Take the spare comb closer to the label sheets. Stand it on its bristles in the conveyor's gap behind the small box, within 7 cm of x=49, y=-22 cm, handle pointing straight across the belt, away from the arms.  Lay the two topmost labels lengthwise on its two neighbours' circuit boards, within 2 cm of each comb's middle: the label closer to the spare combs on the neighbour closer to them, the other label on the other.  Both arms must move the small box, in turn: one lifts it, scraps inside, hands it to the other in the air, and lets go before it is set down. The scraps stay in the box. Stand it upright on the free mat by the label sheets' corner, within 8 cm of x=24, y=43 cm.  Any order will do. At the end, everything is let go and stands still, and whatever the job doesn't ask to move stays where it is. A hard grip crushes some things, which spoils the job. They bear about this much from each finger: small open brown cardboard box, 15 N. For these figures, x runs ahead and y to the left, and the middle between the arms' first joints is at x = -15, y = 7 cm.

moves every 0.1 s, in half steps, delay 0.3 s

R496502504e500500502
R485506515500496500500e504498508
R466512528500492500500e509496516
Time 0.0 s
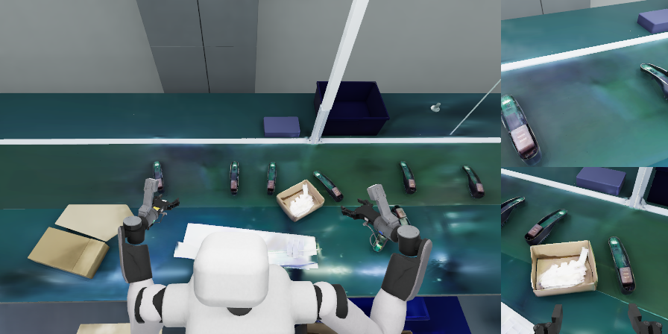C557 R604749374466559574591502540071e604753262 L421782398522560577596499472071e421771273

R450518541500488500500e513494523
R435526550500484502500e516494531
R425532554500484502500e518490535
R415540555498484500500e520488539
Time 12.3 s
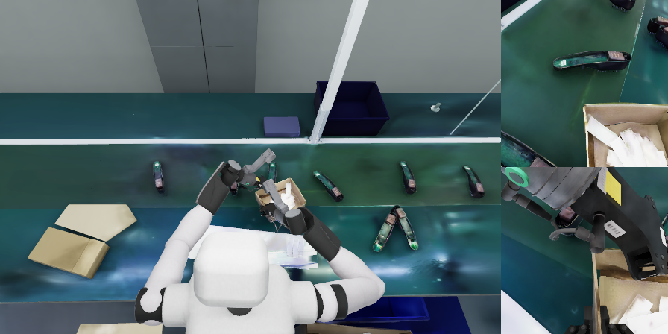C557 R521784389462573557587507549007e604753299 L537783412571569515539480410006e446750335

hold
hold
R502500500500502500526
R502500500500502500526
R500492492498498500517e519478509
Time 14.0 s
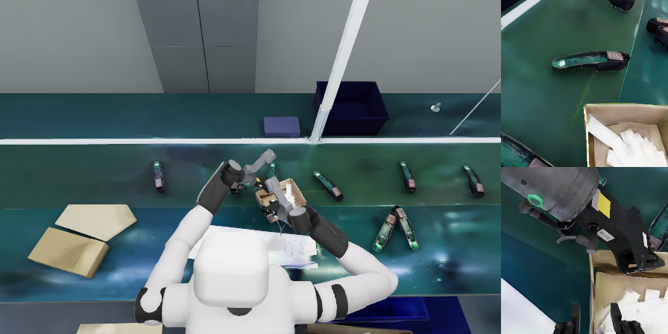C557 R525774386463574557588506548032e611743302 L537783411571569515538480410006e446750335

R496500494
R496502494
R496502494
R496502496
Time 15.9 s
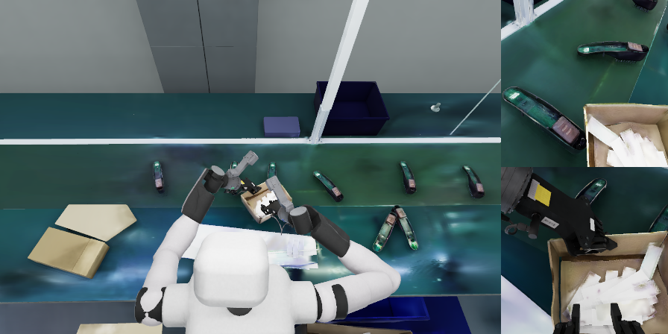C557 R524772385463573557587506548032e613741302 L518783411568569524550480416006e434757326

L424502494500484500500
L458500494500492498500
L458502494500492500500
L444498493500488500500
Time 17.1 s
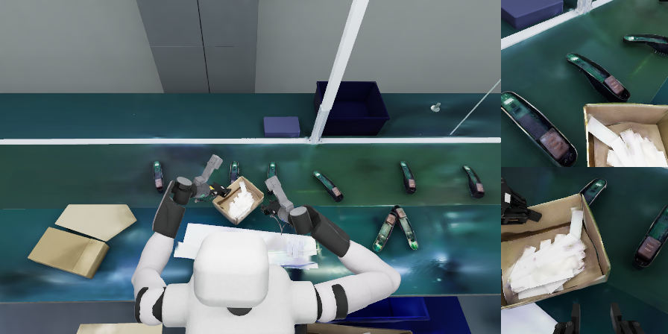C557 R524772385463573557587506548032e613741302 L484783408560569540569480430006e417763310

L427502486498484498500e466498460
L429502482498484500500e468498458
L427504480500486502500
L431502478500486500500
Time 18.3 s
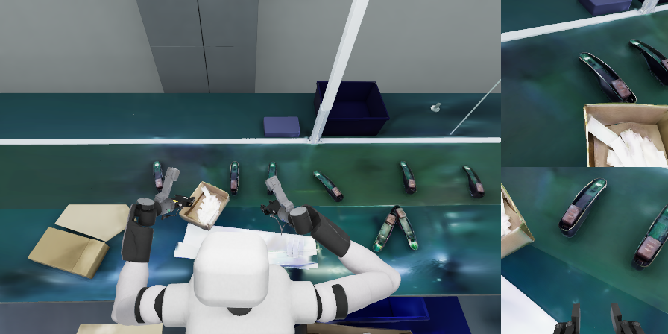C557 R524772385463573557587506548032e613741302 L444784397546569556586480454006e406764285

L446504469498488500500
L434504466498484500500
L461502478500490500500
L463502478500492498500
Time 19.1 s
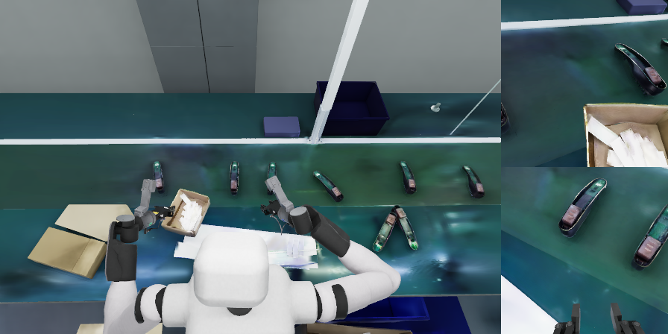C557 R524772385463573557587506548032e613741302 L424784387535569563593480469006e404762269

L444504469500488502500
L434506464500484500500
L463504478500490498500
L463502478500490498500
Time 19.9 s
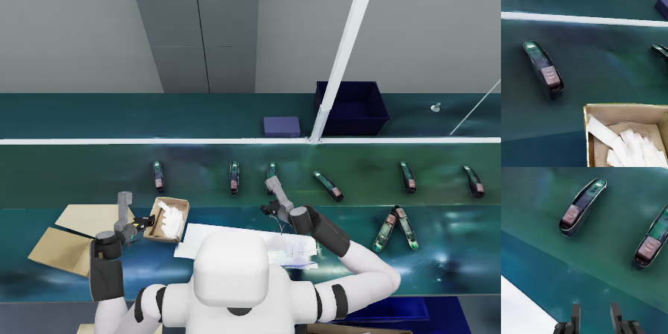C557 R524772385463573557587506548032e613741302 L404785377525569568597480485006e404757255

L448520473500486498500
L459518476500488498500
L481536487
L492554494e495488486
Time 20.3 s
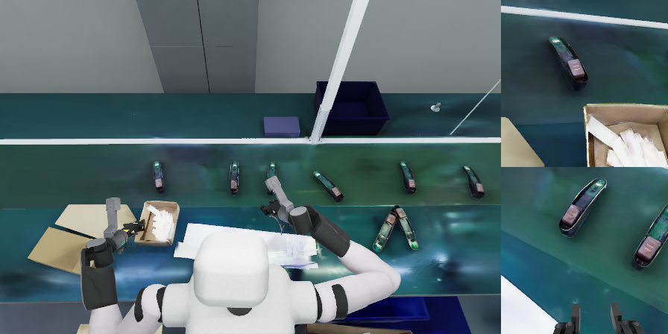C557 R524772385463573557587506548032e613741302 L394786372518569570598481494006e404755249

L498572492e497490490
L500574494
L504552496
L504530498
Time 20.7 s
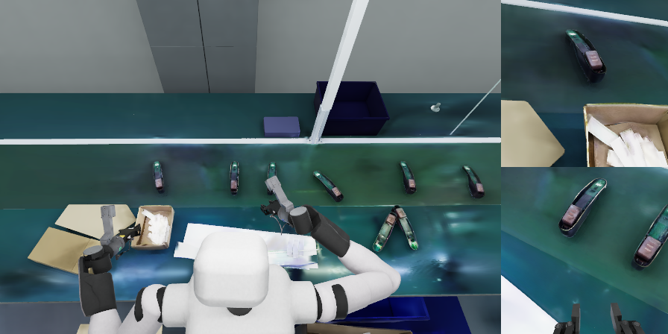C557 R524772385463573557587506548032e613741302 L389794370516568571598480497006e405754246

L502516502
L502516502
L502510502
L500504500
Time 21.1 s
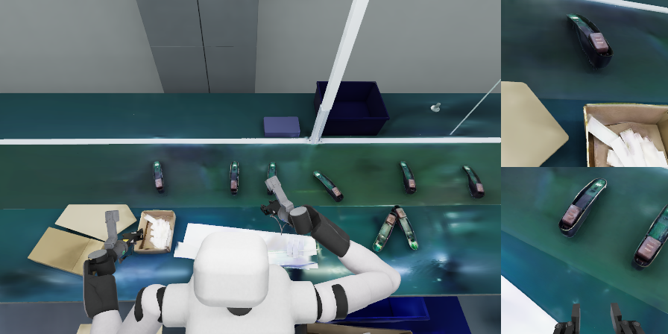C557 R524772385463573557587506548032e613741302 L389803369516569570598480497006e406754246

L500500500500500500520
L500500500500500500520
L497484486500500500514
L494468472
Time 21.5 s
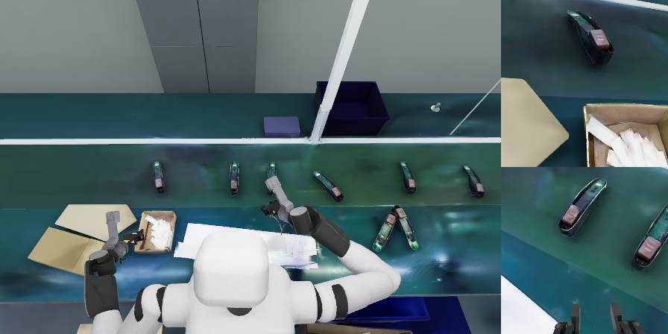C557 R524772385463573557587506548032e613741302 L389804369516569570598480497009e406754245

L494454468
L494446472
L495434478
L495428480
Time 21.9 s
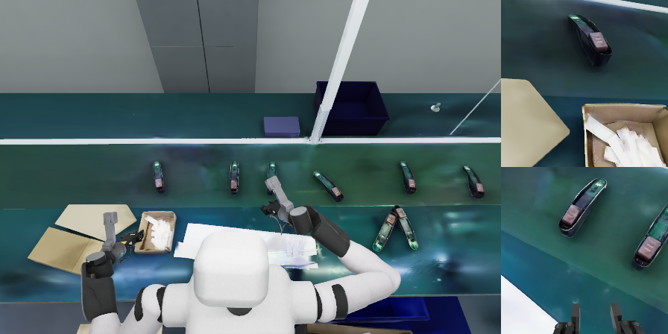C557 R524772385463573557587506548032e613741302 L389800366516569570598480497025e406752243

L497454488
L500484496
hold
hold
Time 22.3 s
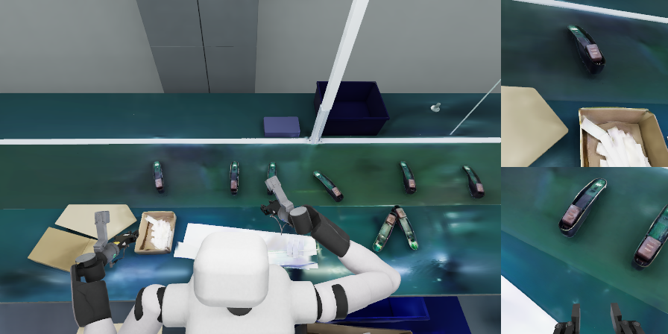C557 R524772385463573557587506548032e613741302 L387788362516569570598480498025e406749239

hold
R502506498500504500500e502498498
R507520490494510500500e510488495
R520544473486518501500e518474493
R542560462482528499500e525462489
R565578442476538493500e527454486
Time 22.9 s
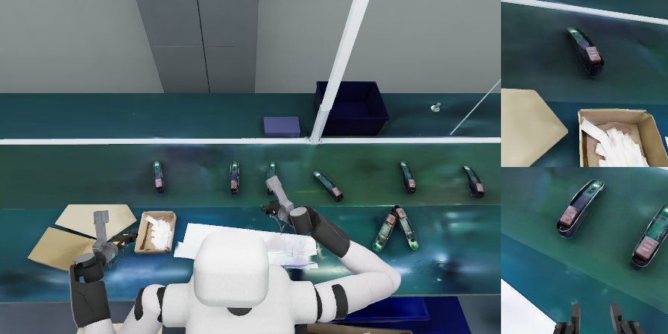C557 R525773385464574557589507546032e613740302 L388787361516569570598480497025e406749239

R586590423469546488500e527452486
R599588410465546484500e525452485
R601576404465544482500e521456483
R587556415473538484500e515466485
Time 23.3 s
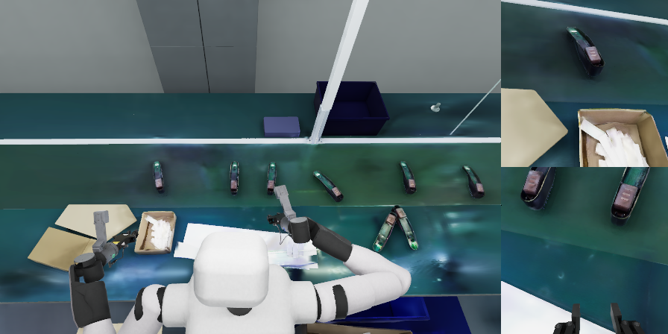C557 R535787376479583552597511521032e618733300 L388787361516569570598480497025e406749239

R555532445483522489500e509478489
R523512477494508494500e504490496
R504500498
hold
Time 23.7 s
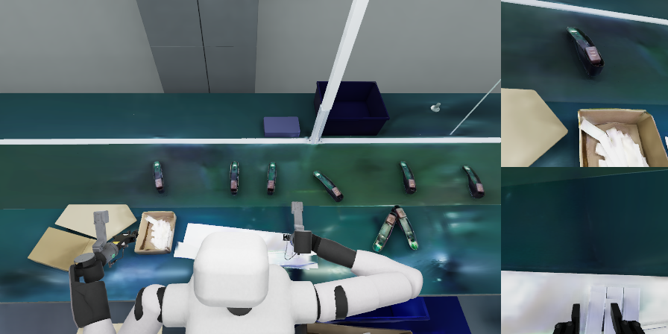C557 R553801358502593536600502491032e621725297 L388787361516569570598480497025e406749239

hold
hold
R496508498502502500494
R492518494502506500494
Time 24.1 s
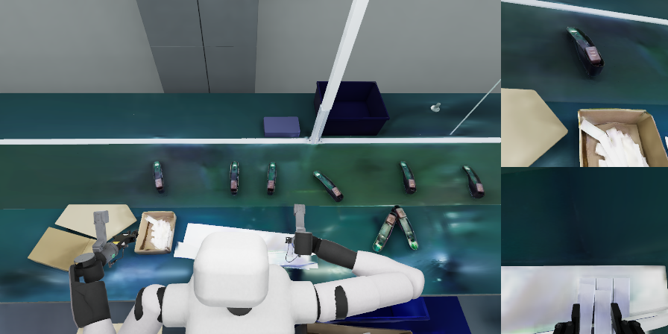C557 R555802356504594534599500488032e622725296 L388787361516569570598480497025e406749239

R487526487500508500500
R487526487500508500500
R489526487500508500500
R489526487502508500500
R493518490e495504512
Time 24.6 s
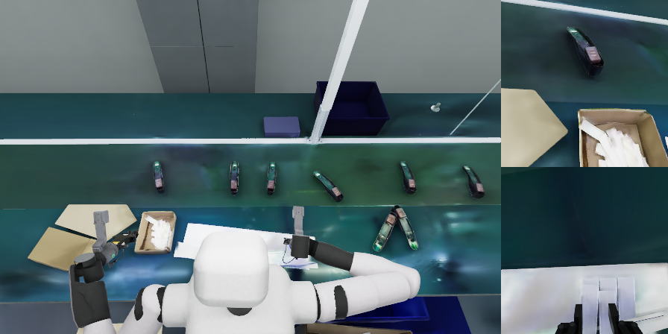C557 R554804356506593536599500484027e620728297 L388787361516569570598480497025e406749239

R496518492e497498512
R500516502500502500500
R500516500
R498512498
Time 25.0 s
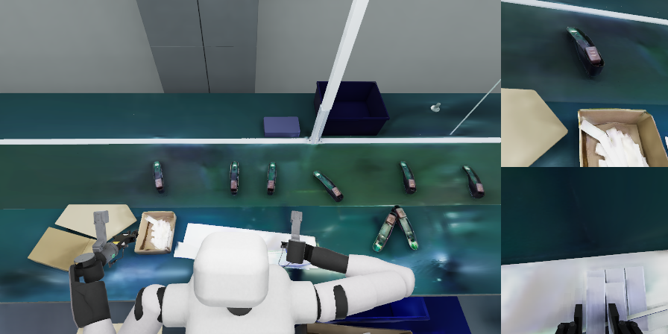C557 R552809353508593536598500480027e619731299 L388787361516569570598480497025e406749239

R500512498
R500510498
R500508498
R504508498500500500488e502488508
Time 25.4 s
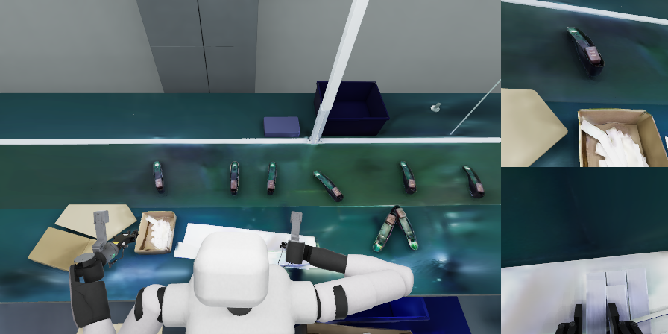C557 R552811354508593537598500479027e619731299 L388787361516569570598480497025e406749239

R510506495500500500488e506482506
R506504498498500500492
R502504496
R500496498
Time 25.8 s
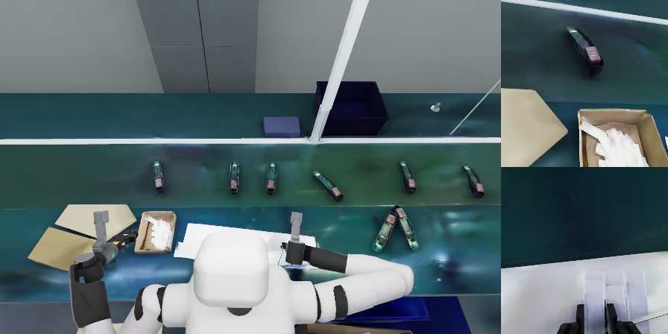C557 R553811354508592537598500478021e619730300 L388787361516569570598480497025e406749239

R498488500
R496480504500500500507
R494478508
R494478508
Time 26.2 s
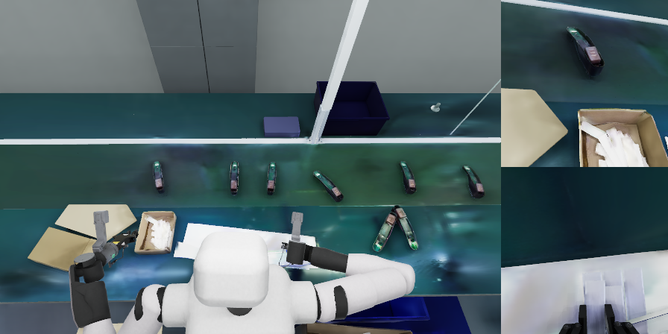C557 R553811353508593536598500478018e619729300 L388787361516569570598480497025e406749239

R494478508
R496484506e501488510
R498494504e502488508
R500498504
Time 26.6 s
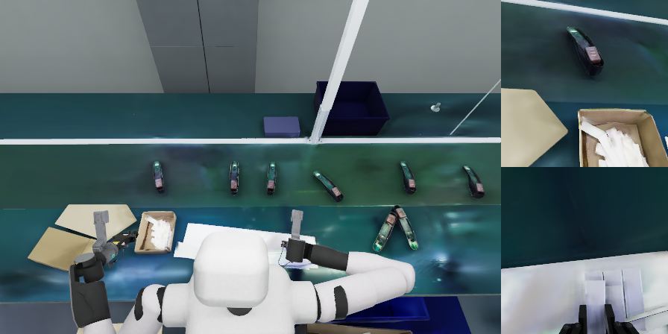C557 R552807354509593536598500478018e619728301 L388787361516569570598480497025e406749239

hold
hold
hold
hold
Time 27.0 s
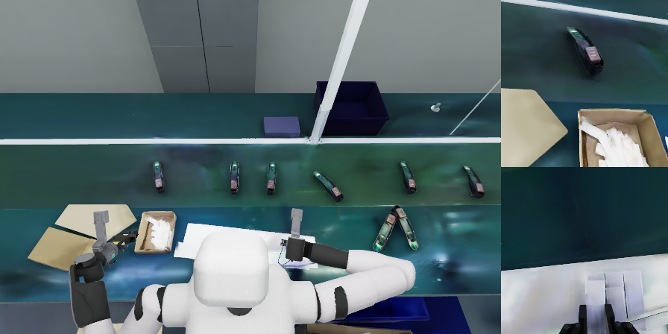C557 R552805355508593537598500478018e619727303 L388787361516569570598480497025e406749239

R500500508e500500500
R500500528504498500500e496506506
R497496558510496497500e491512517
R499494588514496495500e484518527
R496488612516496497500e476524533
R496482632518496497500e470528540
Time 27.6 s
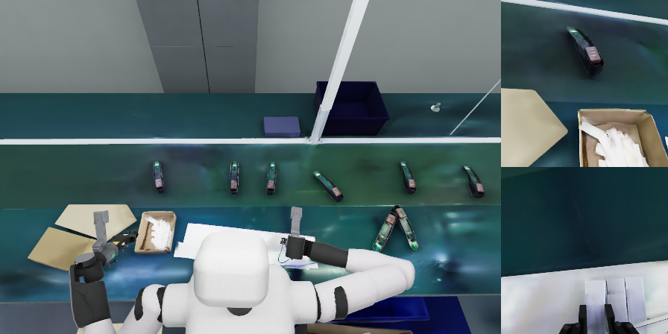C557 R552806358508592538598500479018e618728304 L388787361516569570598480497025e406749239

R496474644520498495500e463530548
R497466652518498495500e455530555
R495460657516498495500e449528557
R497454656514500495500e441524559
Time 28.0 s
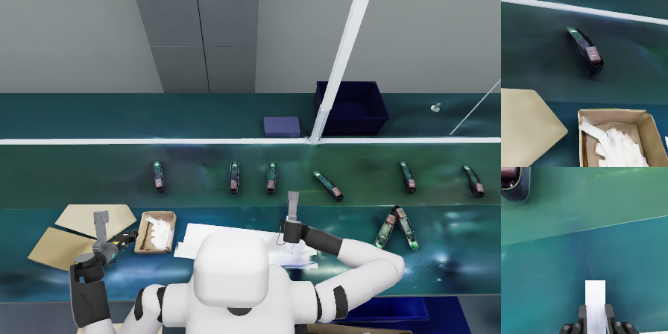C557 R552803381510587548598498482018e613733310 L388787361516569570598480497025e406749239

R494454647512502497500e435520562
R496456634508502500500e433516560
R493462619500502500500e427512558
R490468603496502502500e423506558
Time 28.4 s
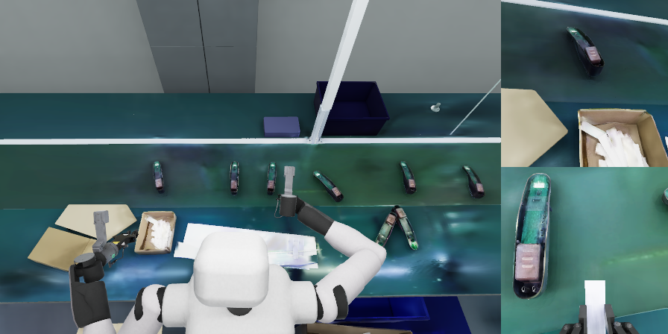C557 R551796412513581557599496484018e603738322 L388787361516569570598480497025e406749239

R481476585492502504500e423500552
R478488565488500505500e423496548
R469496550486498507500e424494542
R466506532484498507500e428490536
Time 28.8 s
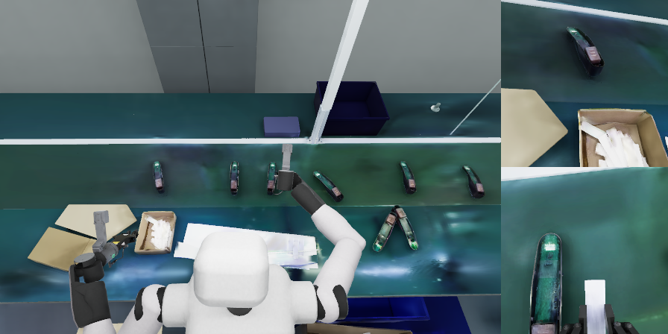C557 R550790434513582556598495483018e589740333 L388787361516569570598480497025e406749239

R461512518482496507500e434488530
R458516506482494507500e439486526
R460514498482494507500e447486521
R464514494484496505500e457488516
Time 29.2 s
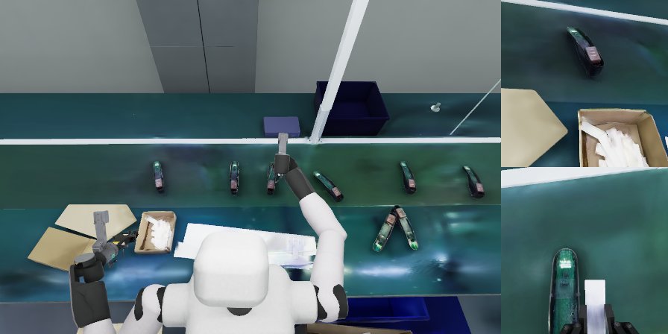C557 R545790443510588547599497486018e575739341 L388787361516569570598480497025e406749239

R472510496490496505500e469490512
R482506497494496502500e482496505
R494502498e492498502
hold
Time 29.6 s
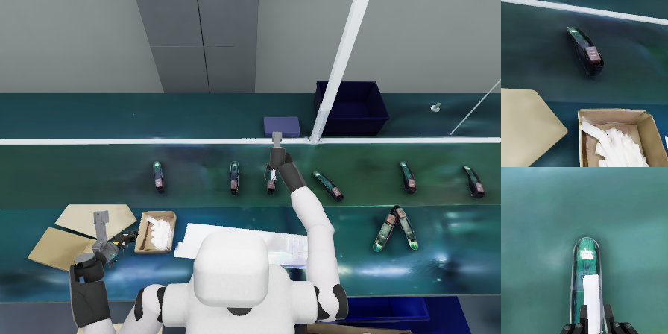C557 R538794443504593537599499490016e565736344 L388787361516569570598480497025e406749239

hold
hold
hold
R502500500e502502498
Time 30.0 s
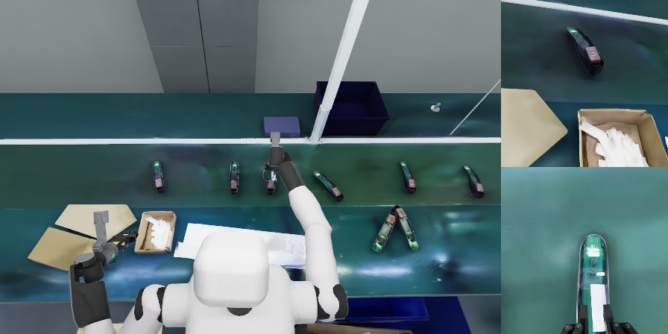C557 R536794442504593535600500491015e564736345 L388787361516569570598480497025e406749239

R512504497502502500500e512508493
R524508495504506502500e525516487
R537514490506508502500e539524480
R547518483508508500500e550530471
R555522475508508498500e560534463
R560524465510508497500e567534454
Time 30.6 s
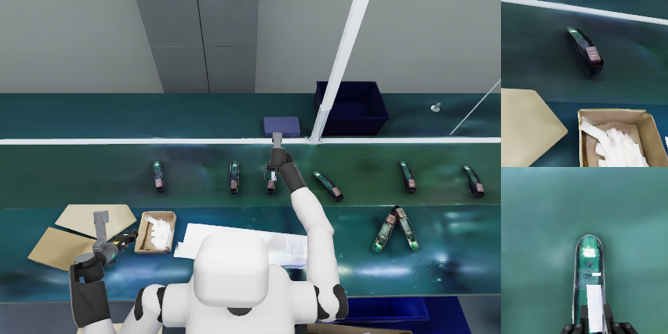C557 R539794442503593537599501488015e567738343 L388787361516569570598480497025e406749239

R561524452510508499500e575534444
R561524438508508498500e579528437
R556524427506506498500e580522431
R547524415506504498500e580514425
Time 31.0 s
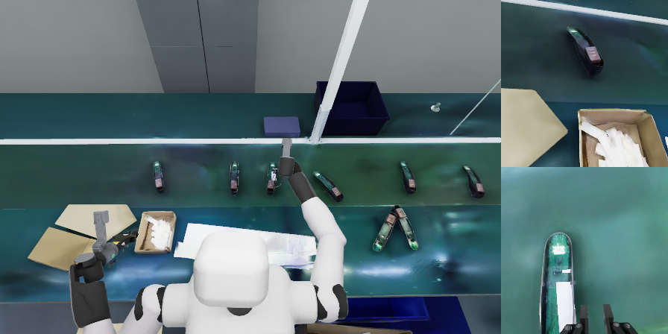C557 R549797437506590544598503482015e579743336 L388787361516569570598480497025e406749239

R542524401504502496500e580506419
R532522388e577496417
R521518379e573484418
R513516371496496496500e570476420
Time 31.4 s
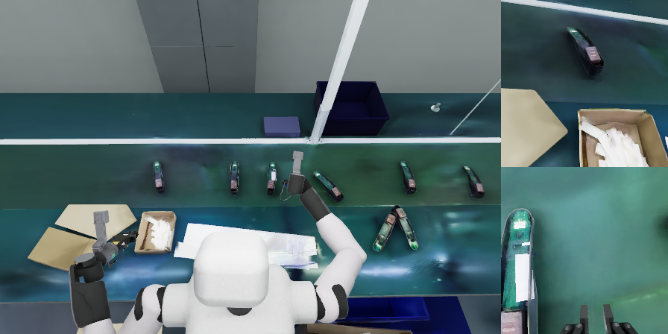C557 R559800423508587549597504478015e594747322 L388787361516569570598480497025e406749239

R504516366494494496500e562468424
R496512364492492498500e556462431
R492510364490492499500e549456439
R491506370488492499500e541454448
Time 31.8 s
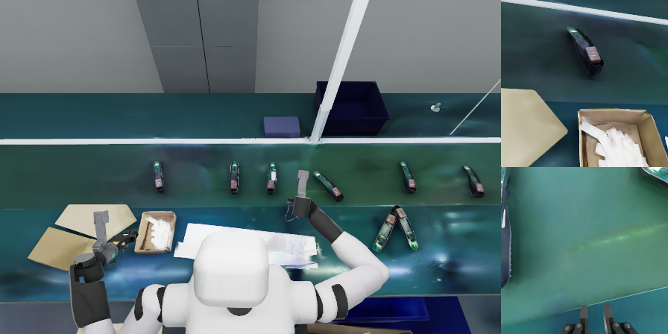C557 R562803400509587548598502478015e608744307 L388787361516569570598480497025e406749239

R489504380488492499500e534456456
R490500394488494499500e526460464
R491500410490496501500e520466473
R492498434492496500500e515474481
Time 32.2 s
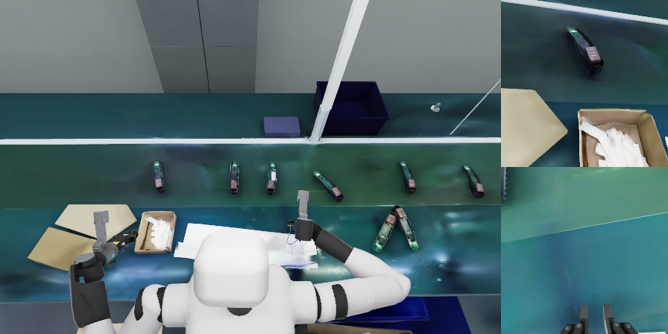C557 R560803374506590543599501483015e617736296 L388787361516569570598480497025e406749239

R496498458494496498500e507484490
R499498484e504494496
R500502494
hold
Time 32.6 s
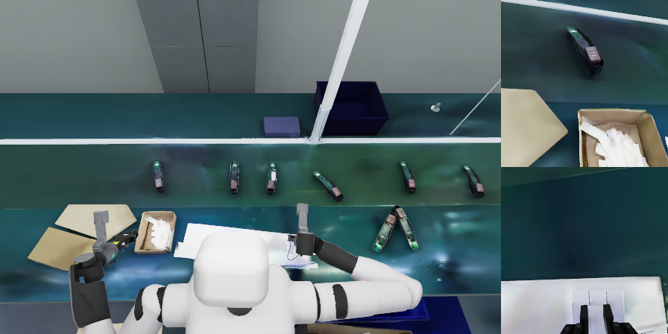C557 R558803359505593538599500486015e621730291 L388787361516569570598480497025e406749239

hold
hold
R502508492500502500515
R501516488500502500515
R499520484500500500510
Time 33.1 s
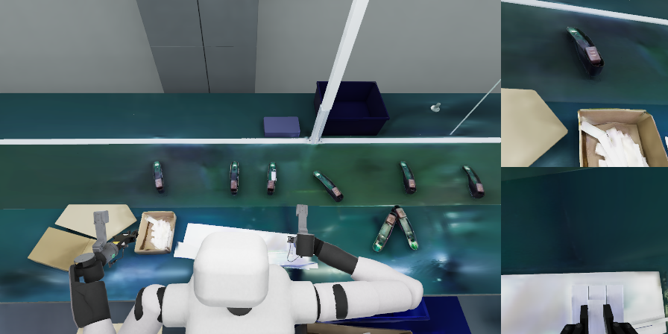C557 R558803358505593537599500486015e621729290 L388787361516569570598480497025e406749239

R499520484
R501520484498502500500
R501520486
R500514492
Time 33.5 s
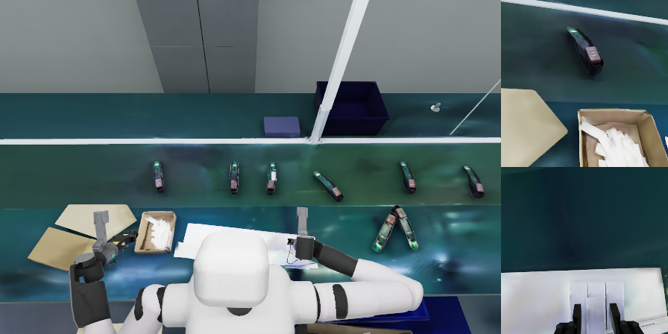C557 R558806356506592538599500485030e621730290 L388787361516569570598480497025e406749239

R498514494e502494506
R500516496e502494506
R504512502
R502508502
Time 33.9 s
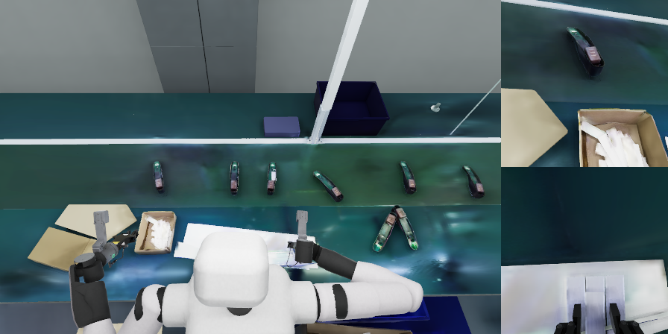C557 R558809354506593537599500484030e621730289 L388787361516569570598480497025e406749239

R500508500
R498506500
R500506498
R500504498500500502485
